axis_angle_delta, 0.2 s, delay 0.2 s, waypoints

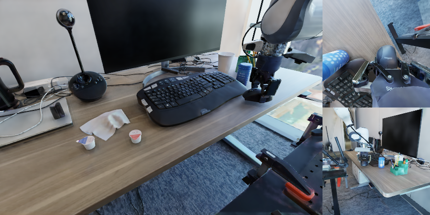R 546 -127 22, -1 0 -100, -86 52 0, 67. Camera 251 451 327, 75 -39 -53, -49 -87 -4

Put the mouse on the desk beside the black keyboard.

position: -0.5 0.5 -1.0; rotation: -0.02 -0.38 0.93 0.5; gripper: 7.9
